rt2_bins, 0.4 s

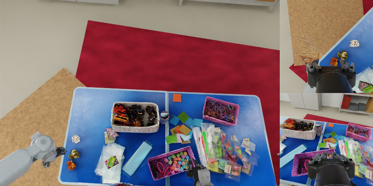R 308 -286 210, 68 9 -73, 19 -98 5, 18. L 268 385 139, 1 8 -100, 73 -69 -4, 80. Camera 50 -28 1434, 44 1 -90, 8 -100 2

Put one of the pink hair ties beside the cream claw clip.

0 129 153 106 115 158 115 212 137 147 145 142 121 127 53
